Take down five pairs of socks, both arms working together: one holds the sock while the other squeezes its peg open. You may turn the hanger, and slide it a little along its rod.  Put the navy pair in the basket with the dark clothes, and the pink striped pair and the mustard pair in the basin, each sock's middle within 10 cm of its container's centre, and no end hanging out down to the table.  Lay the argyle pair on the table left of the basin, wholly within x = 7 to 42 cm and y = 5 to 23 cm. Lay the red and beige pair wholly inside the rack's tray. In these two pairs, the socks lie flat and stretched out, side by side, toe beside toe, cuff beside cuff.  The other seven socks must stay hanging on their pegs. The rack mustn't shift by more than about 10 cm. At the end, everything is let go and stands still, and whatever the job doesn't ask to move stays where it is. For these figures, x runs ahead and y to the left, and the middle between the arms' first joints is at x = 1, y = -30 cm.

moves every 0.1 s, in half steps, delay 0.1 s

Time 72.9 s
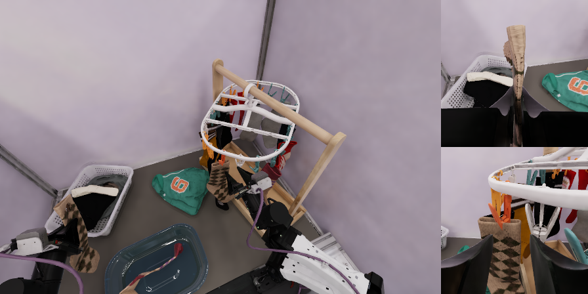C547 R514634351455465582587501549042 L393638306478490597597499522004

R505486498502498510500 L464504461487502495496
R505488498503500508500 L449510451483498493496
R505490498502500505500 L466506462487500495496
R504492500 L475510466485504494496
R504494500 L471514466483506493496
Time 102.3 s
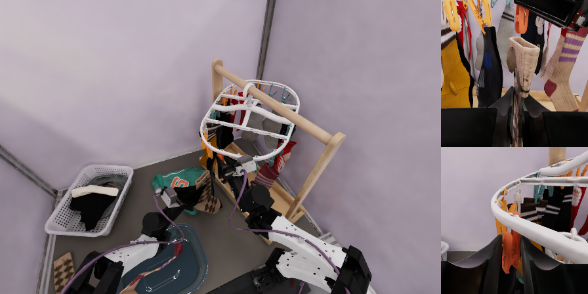C547 R503629361458463583588504547020 L486655346566454559564495424005

R514468482501528503490 L430424456504466506496
R528466490502536505490 L426438465499462508495
R538464496502542505490 L429456473494460510496
R546464504503540508523 L429460473490460509496
R551462508502534510523 L427462472489458511496
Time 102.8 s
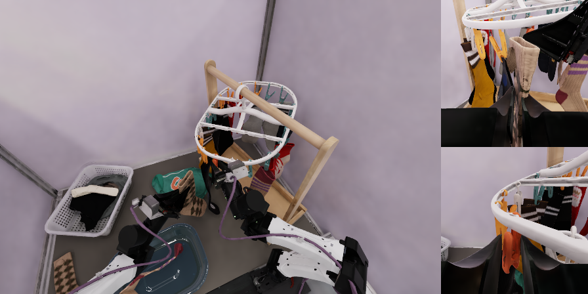C547 R498629357459464584590499543022 L473640337555456571578498438005

R552462511501530513519 L432470472487460510496
R553458513500530520500 L425478471487462510496
R556448510503530525500 L423488472485464509495
R554446510503530525500 L420500473484466508496
R562446496504530528500 L415504475485468509496
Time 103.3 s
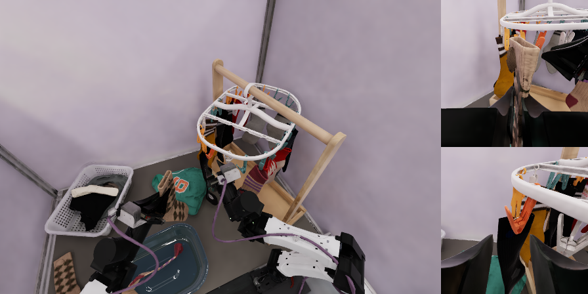C547 R495632356456469584589493544042 L459634329539462584590497457005

R571444480503530529500 L406506476486468507496
R579444466503530529500 L402510476487468505496
R586446475502532531500 L427510483490476504496
R592454482502536527500 L430508482490478504496
R589462489499536523500 L426506480490478504496
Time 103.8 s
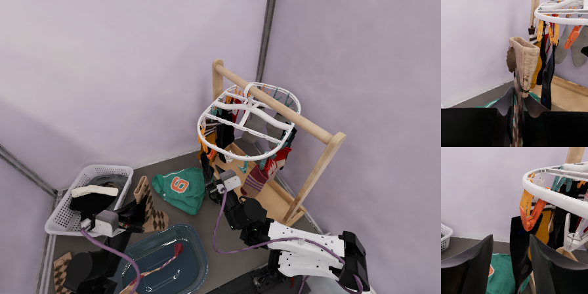C547 R495629348455466583589492545042 L443633324524469592596497473005

R585470483499536519500 L412506477488476504496
R583470489498534521500 L429500477492480503496
R582470500498536516500 L432500476492482503496
R583472509496536509500 L431502478490482502496
R580474510497536503500 L418500474488478502496
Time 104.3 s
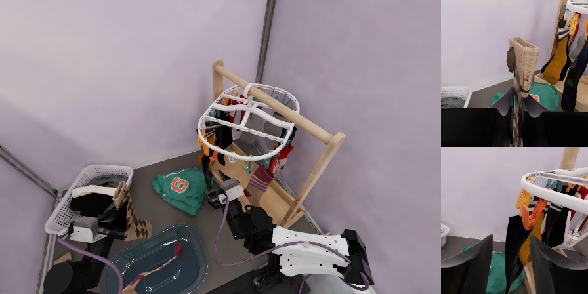C547 R497629343455465582589487543042 L429635319511475596599497488005

R576476510496534505500 L438492477493484501496
R572478515496534500500 L444484474495488502496
R568482518495534496500 L442476474497488501496
R568480518495534491500 L427468467497484501496
R568474518495532496500 L445460471502488501496
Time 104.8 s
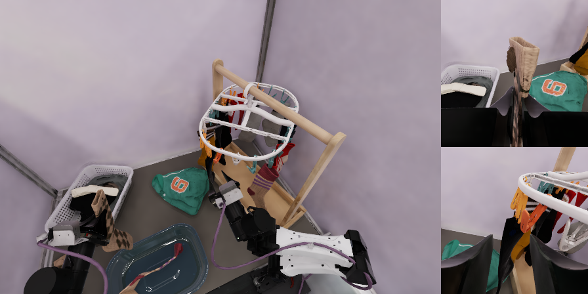C547 R499629342454468583588474539042 L412639315494485599600498506005

R568468518497532497500 L452462469500492500496
R569462516500532496500 L451472467498494499496
R571456517500534494500 L436478462494490500496
R569450516499532502500 L457474469
R569448516499532502500 L470482468496500498496
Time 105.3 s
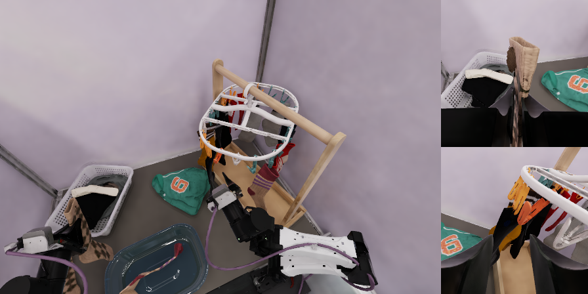C547 R500632342450475583582455536042 L394640307477492597597499523005

R571450517500534500500 L474492463494504498496
R574452515502534496500 L459502453491500496496
R572452515501534503500 L470492464494502498496
R574450515502534501500 L479496467493508497496
R573448517503534499500 L482500466490510498496
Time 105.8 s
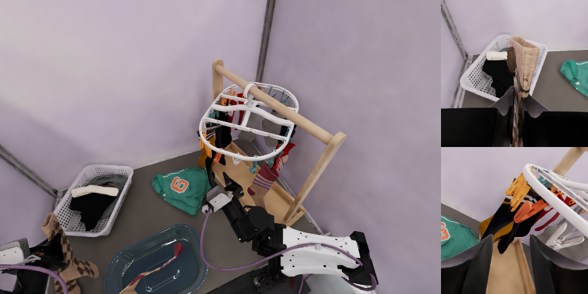C547 R500633342448481583574441533042 L384645299470502595595497530005

R573446517502536496500 L466508458488506497496
R573446517501534503500 L477502467491508501496
R574448515502536501500 L482504471488510502496
R574450515503536499500 L478508469486512503496
R574448515504536495500 L462514460484508502496
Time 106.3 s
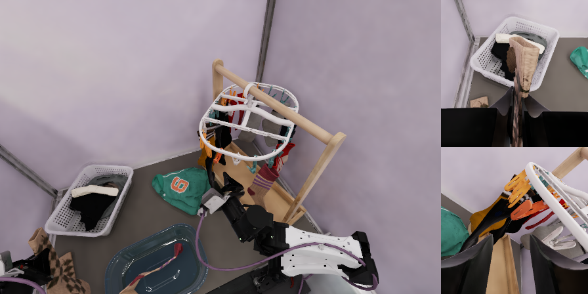C547 R501633341446487583563429530042 L376651289466512593593494535005

R573444517504536502500 L468508467488508504496
R576444516504536502500 L473512471486510503496
R574446515505536498500 L472514473484510502496
R574444515507536494500 L459518463481506503496
R574444515506536502500 L473508476487508505496
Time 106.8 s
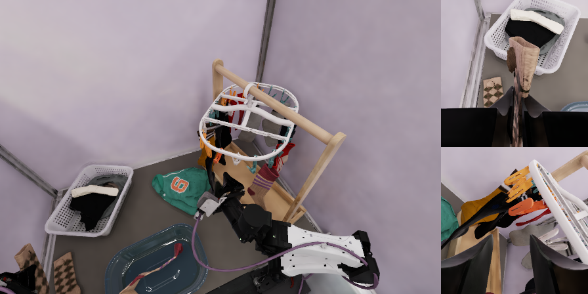C547 R502634341446493584552419526042 L367659281463524589591493540005

R576444516506538500500 L479524487482510501496
R576444516507538494500 L484536498478512500496
R576442516506538496500 L478536500477510499496
R576440516508538492500 L478550506473506497496
R574444515508538490500 L483558515468506498496
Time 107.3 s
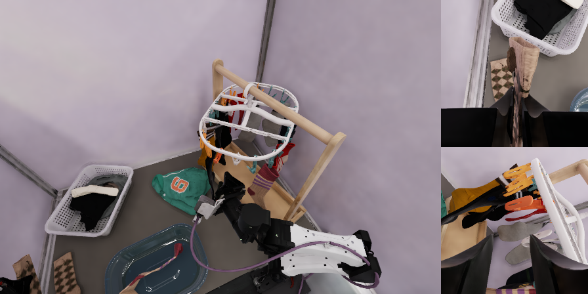C547 R504633341447499585536409522042 L361671277465541584591493541005

R574446515508538490500 L485556520470506498496
R574444515510540491500 L481566520469504496496
R573444517512542492500 L476574520467502495496
R570444518513542490500 L477582525466502492496
R568442519511540500500 L482558518476502496496
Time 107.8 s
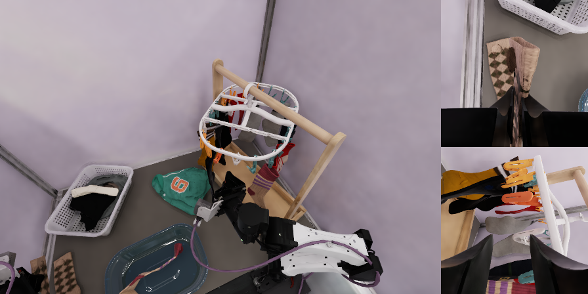C547 R505634341450505587517403516042 L360685281472561574592495539005

R567440521512544503500 L479558519477500497496
R568436524516546504500 L477560523478500500496
R569436527518550503500 L477576534476502496496
R568434524516548509500 L479564530482502497496
R569432527520552510500 L473562528482500497496
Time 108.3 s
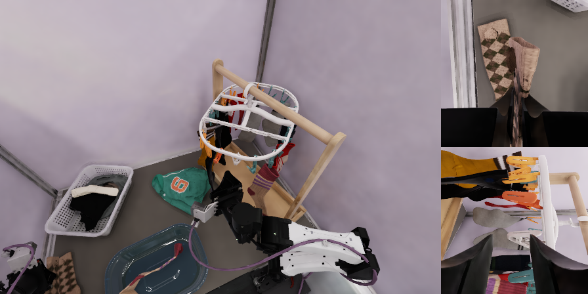C547 R505634342455508589501400509042 L359700283478575562592496538005

R570432529521554511500 L472556530483498499496
R572434530521556511500 L474558537482498497496
R574444526517554516500 L477538534489498500496
R575452523515552515500 L474524532493498501496
R574456520514550514500 L468510534498498506496
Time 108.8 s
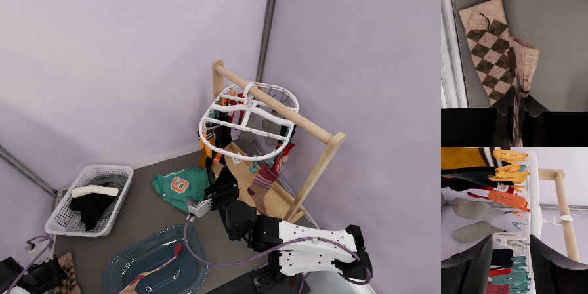C547 R503631345464502593492400499042 L359712285483585550592496539005

R576458521513550516500 L469510539496500505496
R577458519512550518500 L471510538498500504496
R576464516509548519500 L472502536500500504496
R574466514508546518500 L473500534502498505496
R575466512506542522500 L475494533
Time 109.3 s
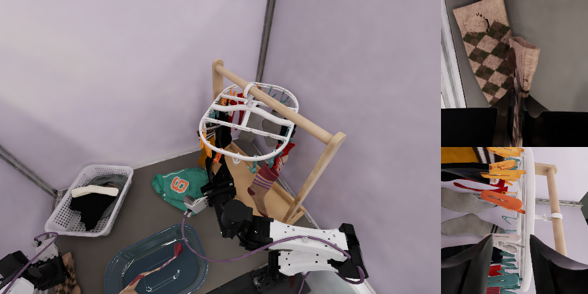C547 R503629347470497595486401493042 L357717286484588544592497539005

R576468516506544522500 L477490534507500505496
R574470520507548520500 L479486530507500505496
R573472522507550520500 L479482530508500506496
R572476515504546521500 L480484528508500506496
R575476507503540525500 L481484529509502504496
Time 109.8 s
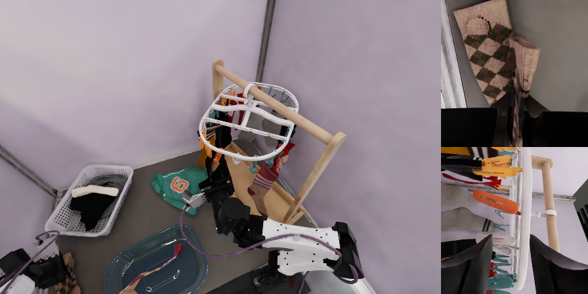C547 R503628351478493597481403488042 L356718287484589542592498540005

R577474502501536529500 L483486525509502504496
R577478502499534528500 L490490520506502502496
R575480503497534527500 L500496511
R575484503497534527500 L504498506
R571484501497532527500 L503500503
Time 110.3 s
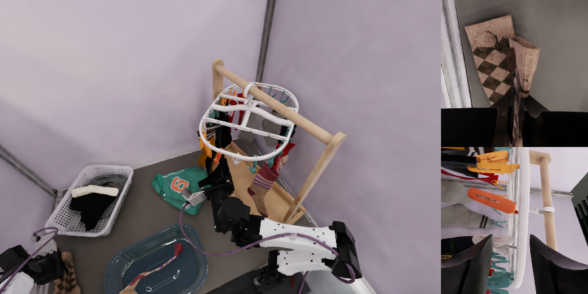C547 R505627351482491598482402488042 L354716290482587545592499539005

R561484499498526525500
R549488497498520521500
R536492496498516516500
R523496497498512510500
R512500498498508506500
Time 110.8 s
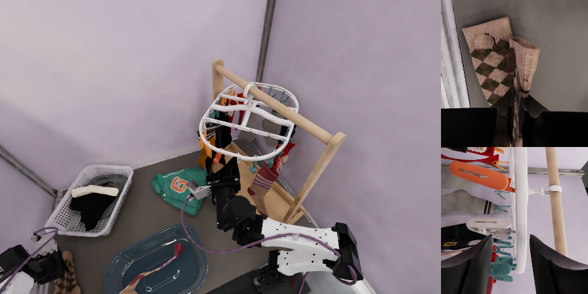C547 R513625351493490599491401490042 L354716291482587546592498539005

hold
R496500500
R491500501
R491500501
R491498501
